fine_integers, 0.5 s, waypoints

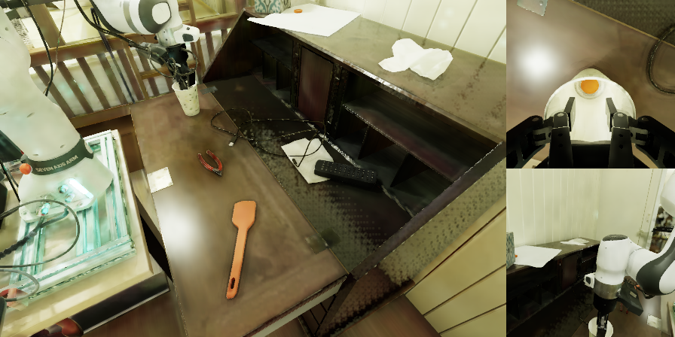R 371 247 94, 0 0 -100, 34 -94 0, 39. Camera 230 -622 534, 28 64 -72, 89 -46 -7
37116,24662,9382,30934,5443,29,3888

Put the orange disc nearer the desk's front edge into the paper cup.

37863,19923,16464,30983,5282,-2,3854
